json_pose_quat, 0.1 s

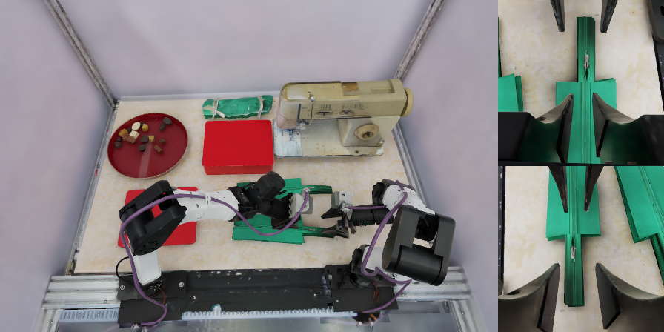R 145 -219 71, 12 89 -43, 99 -13 0, 42. L 157 -133 66, -12 -82 -56, -99 13 2, 22. Camera -168 6 954, 51 0 -86, -4 -100 -2
{"right": {"position": [0.145, -0.219, 0.071], "rotation": [0.351, -0.637, -0.557, -0.400], "gripper": 0.042}, "left": {"position": [0.157, -0.133, 0.066], "rotation": [0.357, 0.585, -0.662, 0.304], "gripper": 0.022}}

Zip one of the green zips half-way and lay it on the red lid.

{"left": {"position": [0.157, -0.135, 0.067], "rotation": [0.357, 0.586, -0.660, 0.306]}}
